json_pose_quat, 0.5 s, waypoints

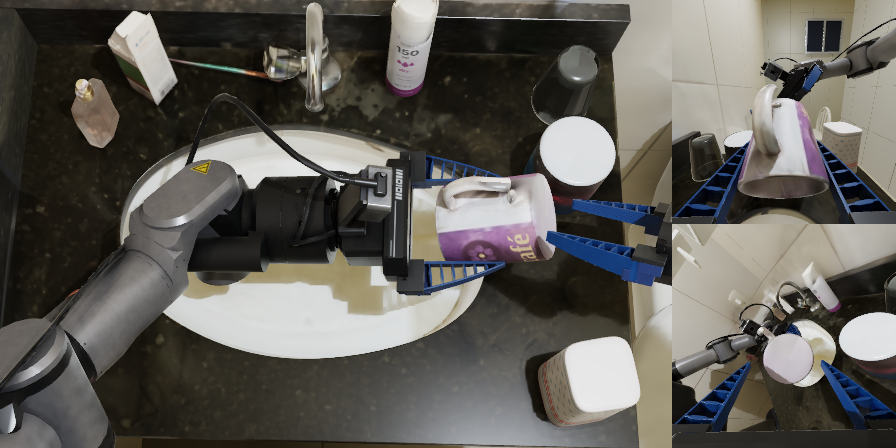R 399 -217 166, 30 91 -30, 55 -42 -72, 100. L 411 -146 127, -2 -98 17, -100 2 1, 82. Camera 129 -3 984, 31 1 -95, 2 -100 0
{"right": {"position": [0.399, -0.217, 0.166], "rotation": [0.516, -0.791, -0.156, -0.290], "gripper": 0.100}, "left": {"position": [0.411, -0.146, 0.127], "rotation": [0.549, 0.452, -0.457, 0.534], "gripper": 0.082}}

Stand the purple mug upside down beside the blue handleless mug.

{"right": {"gripper": 0.101}, "left": {"position": [0.415, -0.151, 0.139], "rotation": [0.561, 0.446, -0.426, 0.552], "gripper": 0.063}}
